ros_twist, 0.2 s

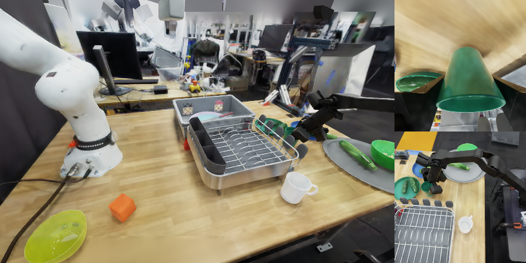R 576 -50 56, 39 25 -88, -54 84 0, 64. Camera 113 576 493, 79 -25 -56, -29 -96 2

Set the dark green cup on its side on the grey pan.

twist: {linear: {x: -0.019, y: -0.003, z: 0.100}, angular: {x: -0.24, y: -0.13, z: 0.30}}
gripper: {position: 0.054}
